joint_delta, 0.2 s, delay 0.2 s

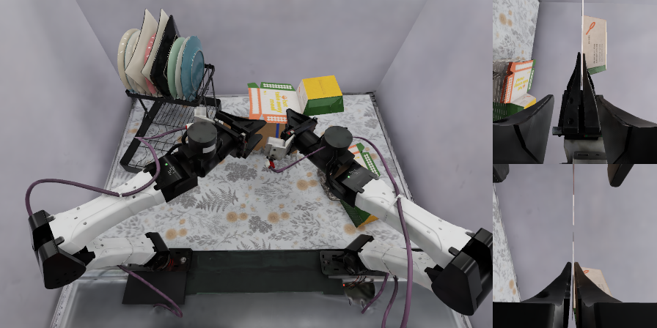R joints 38 62 45 17 -2 -80, 328 -84 340, 77 64 -1, 12 -12 99, 2. L joints -52 66 59 -4 -16 -90, 266 -3 349, 81 -55 -19, 13 -15 98, 47. Camera -140 6 849, 52 3 -86, 2 -100 -2

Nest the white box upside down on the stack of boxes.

R500500500500500500498 L528574539548527507501
